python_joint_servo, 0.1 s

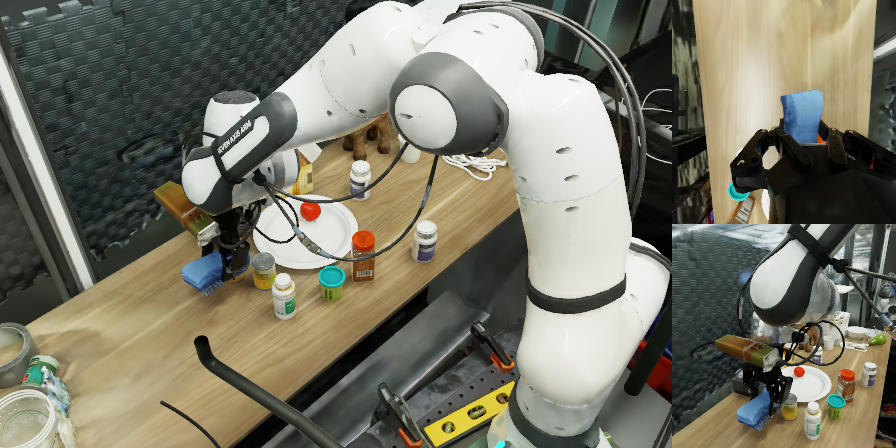R joints 15 27 7 -116 18 144 89, 558 253 96, -3 24 -97, 99 12 0, 54. Camera -209 529 995, 58 -41 -71, -58 -82 0
arm.servo_j([0.255, 0.467, 0.114, -2.032, 0.311, 2.518, 1.561])
arm.gripper.move(0.054)

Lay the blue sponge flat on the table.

arm.servo_j([0.278, 0.381, 0.149, -2.189, 0.372, 2.605, 1.599])
arm.gripper.move(0.013)
